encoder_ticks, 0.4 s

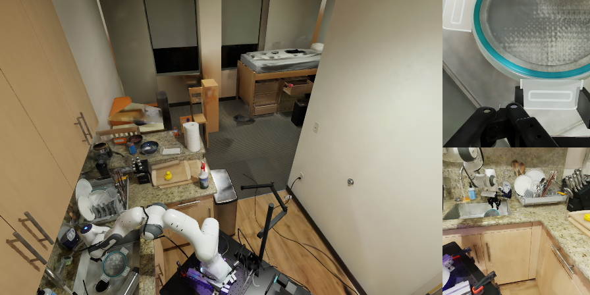R joints 30 52 5 -78 -7 132 17, 621 411 127, 4 0 -100, -33 94 -1, 54. Camera -483 492 1614, 50 -63 -59, -79 -62 0
2386,2636,2110,1163,1973,3544,2237,54

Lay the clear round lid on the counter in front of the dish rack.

2353,2371,2133,985,2004,3434,2229,14
